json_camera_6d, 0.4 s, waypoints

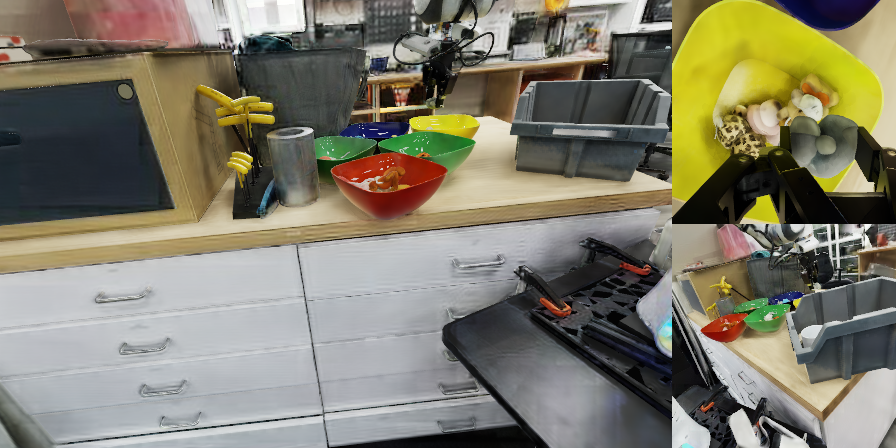R 297 -371 985, 2 77 63, -34 -59 73, 49. Camera 309, -8 -88 -48
{"arm": {"position": [0.297, -0.371, 0.985], "rotation": [-0.940, 0.227, -0.253, -0.340, -0.592, 0.731], "gripper": 0.049}}

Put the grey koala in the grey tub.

{"arm": {"position": [0.435, -0.408, 0.895], "rotation": [-0.648, 0.417, -0.637, -0.762, -0.359, 0.540], "gripper": 0.008}}
